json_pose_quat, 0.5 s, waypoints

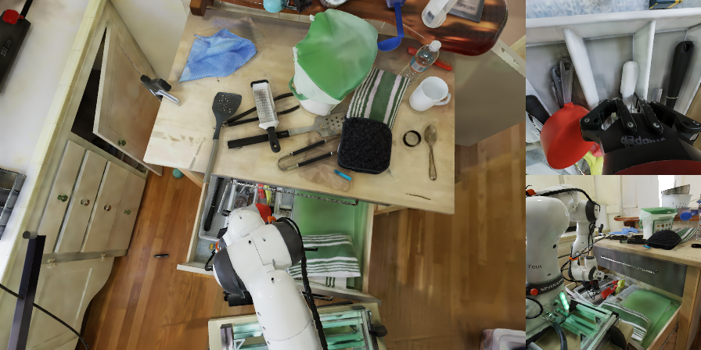R 474 207 -398, 19 14 -97, 38 90 21, 27. Camera 342 88 914, 23 -2 -97, -9 -100 0
{"arm": {"position": [0.474, 0.207, -0.398], "rotation": [0.076, 0.203, 0.972, 0.091], "gripper": 0.027}}

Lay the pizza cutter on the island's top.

{"arm": {"position": [0.470, 0.214, -0.327], "gripper": 0.000}}
